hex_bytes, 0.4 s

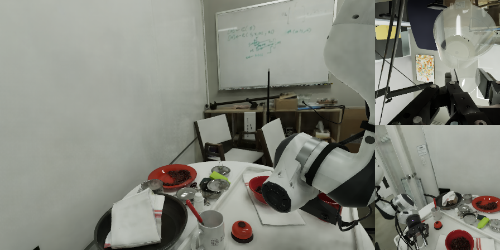R 431 318 593, 78 13 62, -62 -1 79, 27. Camera 527, -2 24 97, 100 8 0

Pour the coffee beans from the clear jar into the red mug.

800800800800800800FFF
